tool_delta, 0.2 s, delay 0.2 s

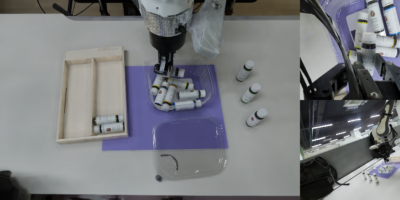R 42 461 315, 7 100 3, -24 5 -97, 22. Camera 553, -1 90 44, 100 1 0

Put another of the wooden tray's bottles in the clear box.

R545481500515496519478
